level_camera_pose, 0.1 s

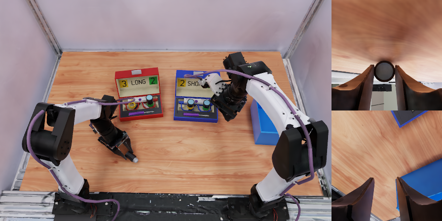R 213 787 473, -20 97 15, 59 -1 81, 35. L -170 924 382, 30 92 -24, 65 -2 76, 29. Camera 942, -2 85 53, 100 2 0
R553697368480597515559499581035 L457731346530592476565498576029

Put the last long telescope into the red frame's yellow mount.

L457726345527593474565502576018
